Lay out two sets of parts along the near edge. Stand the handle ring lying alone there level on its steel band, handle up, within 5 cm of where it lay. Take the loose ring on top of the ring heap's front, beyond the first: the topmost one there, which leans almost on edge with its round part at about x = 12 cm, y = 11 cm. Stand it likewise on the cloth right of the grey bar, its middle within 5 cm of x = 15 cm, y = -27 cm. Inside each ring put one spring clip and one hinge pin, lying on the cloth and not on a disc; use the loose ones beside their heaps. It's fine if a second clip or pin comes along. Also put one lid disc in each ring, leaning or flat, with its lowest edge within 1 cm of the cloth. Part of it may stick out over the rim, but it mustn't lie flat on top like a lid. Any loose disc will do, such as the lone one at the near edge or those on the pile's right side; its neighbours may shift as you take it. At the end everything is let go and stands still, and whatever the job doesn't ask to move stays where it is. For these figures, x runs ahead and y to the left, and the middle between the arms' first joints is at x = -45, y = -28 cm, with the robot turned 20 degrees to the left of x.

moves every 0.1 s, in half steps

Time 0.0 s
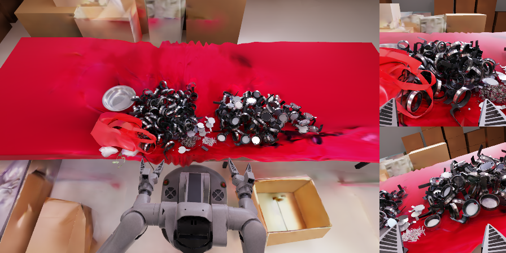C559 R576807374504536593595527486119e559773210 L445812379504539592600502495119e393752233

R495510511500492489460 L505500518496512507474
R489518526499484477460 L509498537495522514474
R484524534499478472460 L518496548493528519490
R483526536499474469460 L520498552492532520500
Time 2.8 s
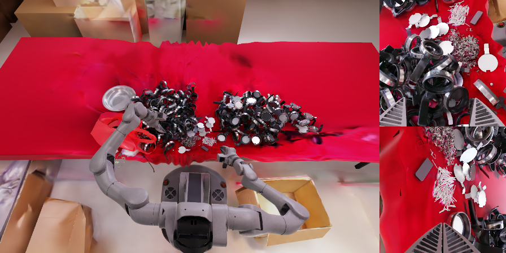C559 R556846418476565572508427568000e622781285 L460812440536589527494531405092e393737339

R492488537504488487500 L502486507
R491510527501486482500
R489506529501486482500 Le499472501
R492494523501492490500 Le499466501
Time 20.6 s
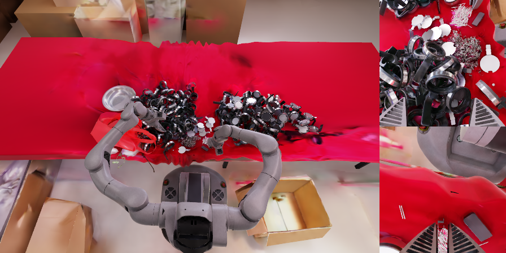C559 R541858422495596526402501478015e600738351 L460811440536589528494532405092e393728339

R504508498
R504506501
R504506501
R506508500
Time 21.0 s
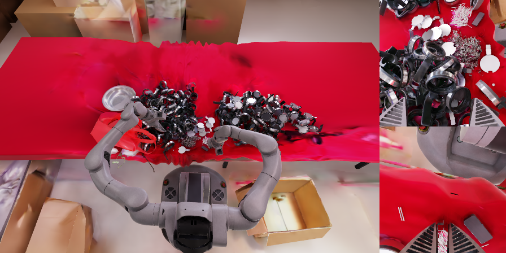C559 R541859422495596526403501478015e599739351 L460811440536589528494532405092e393728339

R504506501
R504504501
R504502501
R504502501
R504502501
R504502501
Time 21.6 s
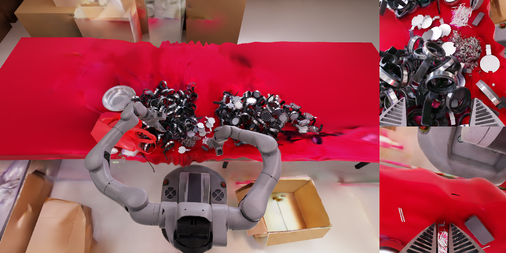C559 R542860422495596526403501477015e599739351 L460811440536589528494532405092e393728339

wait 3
R504504501
R504504501
R504502501
R504502501
R504502501
R504502501
R504502501
R504502501
R504502501
R504502501
R504502501
R504502501
R504502501
R504502501500500500492
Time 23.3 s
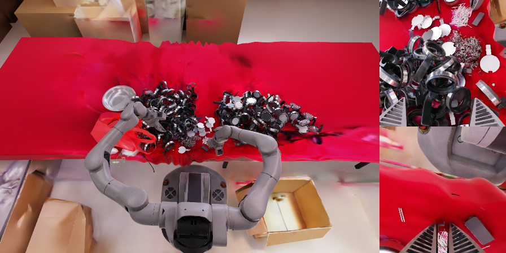C559 R542860422495596526403501477012e599739351 L460811440536589528494532405092e393728339

R504502501500500500492
R506500500
hold
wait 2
R503482500
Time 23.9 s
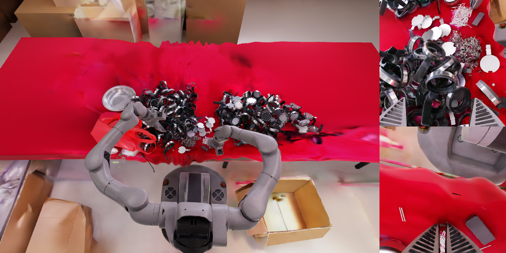C559 R542859422495596526403501477008e600738350 L460811440536589528494532405092e393728339

R503464500
R518458495500494500500
R537460491500490500500
R538474492500490500500
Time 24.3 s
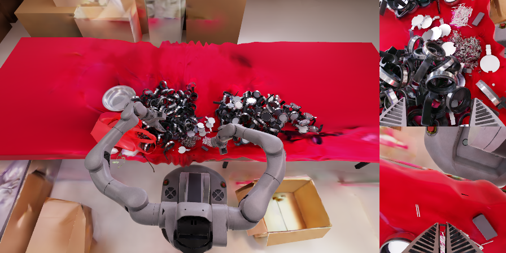C559 R547853421494596526404501473008e604735348 L460811440536589528494532405092e393728339

R525484497499494501500
R518492495499496501500
R514494497
R511494497500496500500
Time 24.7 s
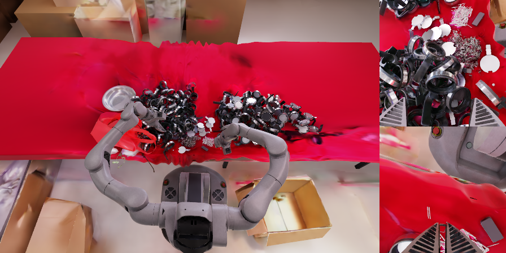C559 R551852420493596526405501470008e606733346 L460811440536589528494532405092e393728339

R508494497
R508494497
R508494497500496500500
R507496498
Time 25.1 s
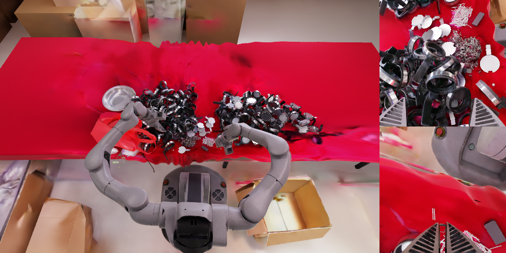C559 R553852420493596526405501468008e608733345 L460811440536589528494532405092e393728339

R501496499e508506494
R499496499e506506494
hold
hold
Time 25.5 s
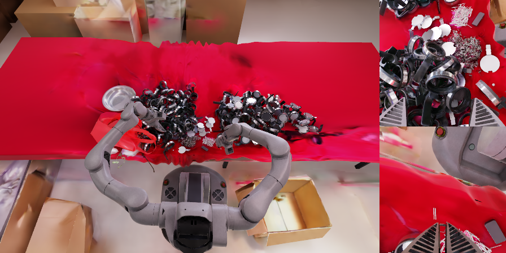C559 R554852420492596526405501468008e608734345 L460811440536589528494532405092e393728339

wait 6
R501520496 L509522508
R501542493 L517542514
R500542494 L524560515
R500534497 L527564518497500500500
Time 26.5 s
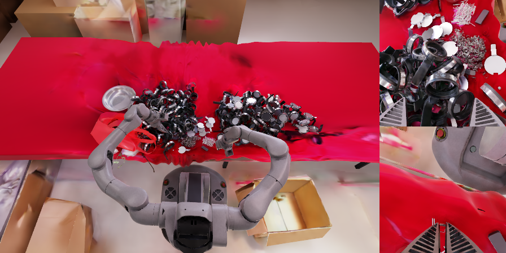C559 R554858418493597525405501467008e608737345 L464818443537589528495532405092e395731342

R499518501501500501507 L527566518
R499506501501500501507 L527566518
R499502501501500501505 L524558515
L523550511e526512522
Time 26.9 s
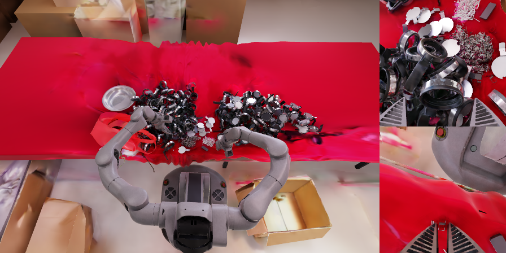C559 R554859418492596526406501467013e608737345 L468831447536589527495531405092e401735347

R496478502499504501500 L519542509e522508518
R493452502499508501500 L517526511
R480454503500520503507 L510514507499502499471
R466470504499532504507 L504508498499502499471
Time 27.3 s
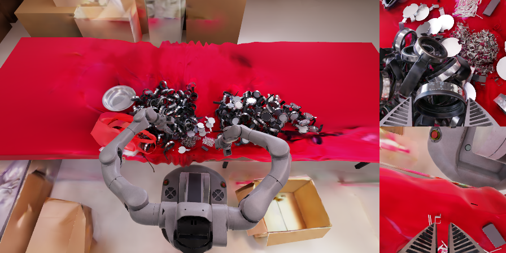C559 R552853418494597525403500478018e608736345 L470835448537589527494531405074e404736350

R460486504497538506500 L501504499499500499488
R456494503497536506500e486522509 L501504499500500500492
R456498500497536506500e486526509 L501504499500500500492
R459506494496538507500 L501502499500500500492
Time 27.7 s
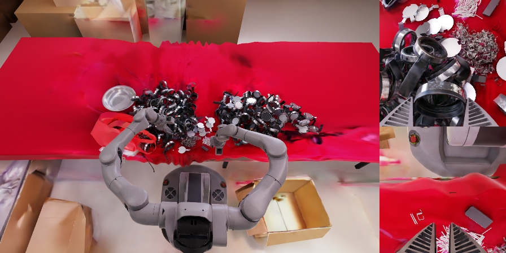C559 R544851419497597525400496505019e605739347 L471835448537589527494531405072e404736350

R459504497496538507500 L500488500
R459500497496538504500 L500474500
R459500497496536504500 L500446500
R459500497497534506500 L501426501
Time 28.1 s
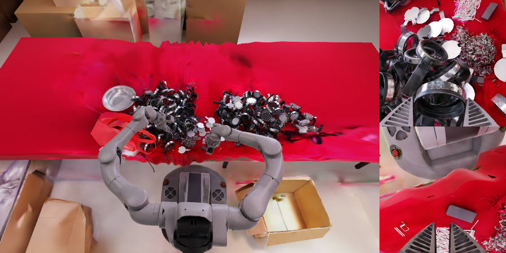C559 R536851418499597523405492531019e601741349 L471829448537589526494530405072e403734350

R473502496499522504500 L502444504
R474502495497520503500 L490448510
R472500495496526504500 L482438513e503460503
R472500498497526503500 L481432520e506456503
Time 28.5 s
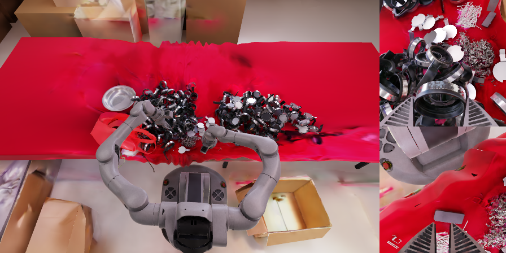C559 R531851418501598521412490546019e597743351 L469819449537589526494530405072e403728349

R470500497497530503500 L477426527
R462500497497536506500e464498518 L475430529
R474502498497522503500e475488515 L486458517
R475496503500520503500 L497480509
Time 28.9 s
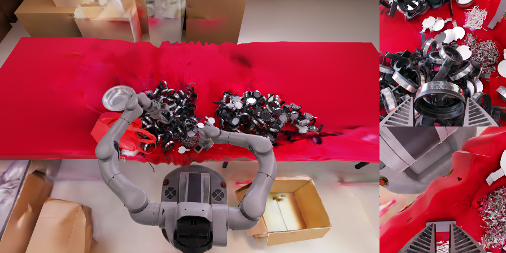C559 R525851417502598519423490563019e592744354 L465809453537589527495531405072e404723350

R466494504497532506500 L501494501
R459496500496538507500 Le504480501
R460502495496538504500 Le504476501
R460502493496538504500e448502517 L499484507
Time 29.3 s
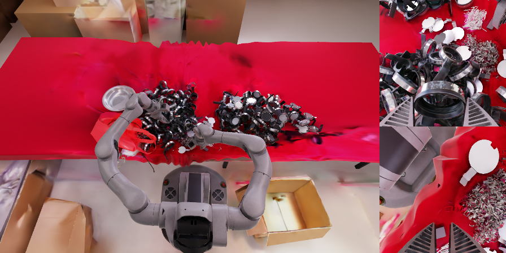C559 R517850417502599516442488581019e584746356 L465808453537589527494531405072e405721350

R459502491496538504500e447500516 L499496501
R460496504499538504500 L499506499
R456494503497538506500 L499504499
R459502494494538506500 Le507480501
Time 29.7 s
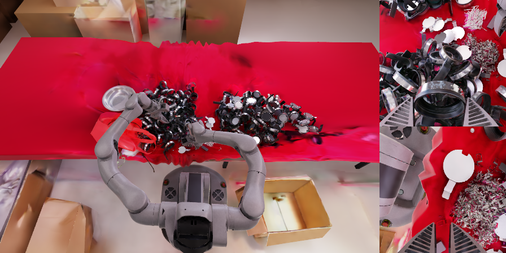C559 R510849418503599513467489594019e574748358 L465809453537589526494530405072e405720350

R459502494496538504500 Le507480501
R476504494497522503500 L500488506
R477504492497518503500
R476502496497524503500e462500502 L497508497
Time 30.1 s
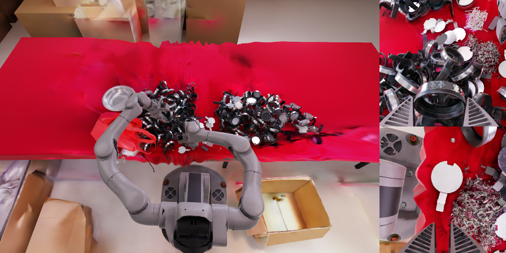C559 R504850417502599510485490598019e566751359 L465808453537589527494531405072e405718350

R473500496497524503500e459500500 L497506497
R484496502499514501500
R487498499499512501500 Le507482501
R486502495499512501500 Le507482501
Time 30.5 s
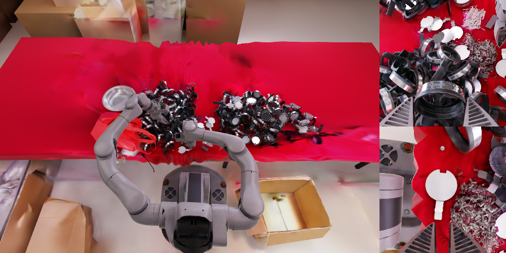C559 R501850417502600509496491599019e560752358 L464809453537589526494530405072e405717350

R486500495499512501500 L502488507
R487500496499512501500
R487500496499512501500 L498508496
R486502495497512503500 L497508497
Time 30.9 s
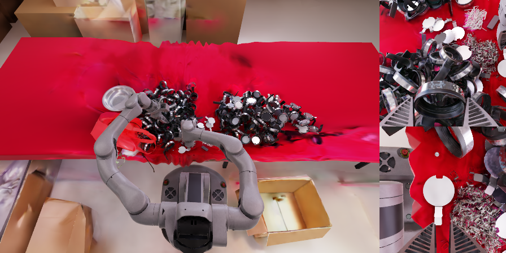C559 R499849417502600509504491600019e557753358 L465808453537589527494531405072e406716350

R489502495499508501500
R494502494e493490502
R496500496e497488503 Le504488501
R500494506 Le504490501
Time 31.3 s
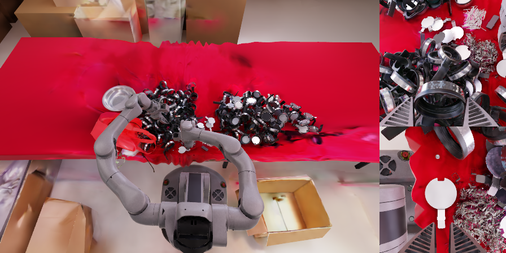C559 R498850416502600508507492599019e555752358 L465809453537589526494530405072e406715350

R497496503 L500492503
R499498501
L497506497
L499504499
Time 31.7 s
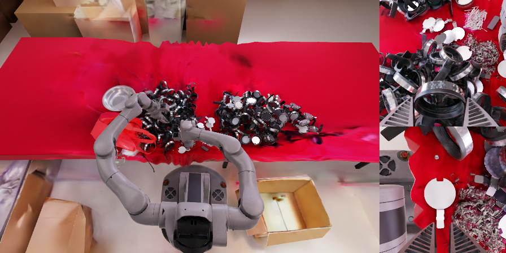C559 R498850417502600508507492599019e555752358 L465808453537589527494531405072e406715350

L500500500
hold
hold
hold
R500520500490500502500
